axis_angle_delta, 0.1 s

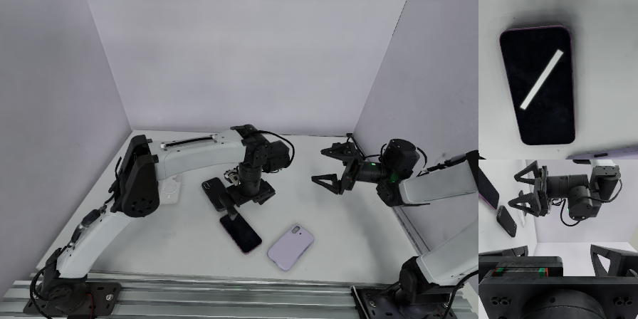R 280 -219 225, 16 99 0, 2 0 100, 98. L 221 -12 109, 3 2 -100, 54 -84 0, 98. Camera -198 11 652, 76 0 -65, 1 -100 2

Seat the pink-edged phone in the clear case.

right position: 0.0 0.0 0.0; rotation: -0.17 0.99 -0.03 0.1; gripper: 9.9
left position: -0.2 1.3 2.3; rotation: -0.19 0.38 0.91 4.6; gripper: 9.9
